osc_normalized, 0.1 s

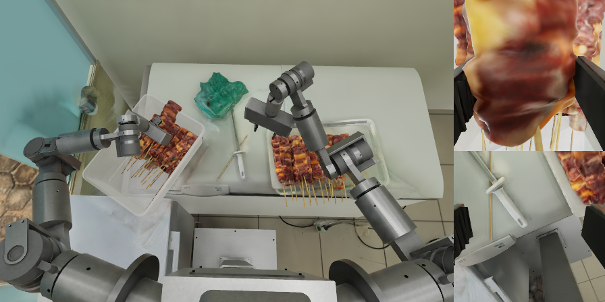R 489 -87 317, 0 0 -100, -44 -90 0, 66. L 514 329 235, 27 -8 -96, -51 -86 -7, 51. Camera 72 42 1310, 32 1 -95, 2 -100 0

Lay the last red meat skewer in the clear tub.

[0.000, 0.000, 0.000, 0.000, 0.000, 0.000, -0.36, -0.020, 0.089, 0.006, 0.006, -0.008, -0.014, 0.08]
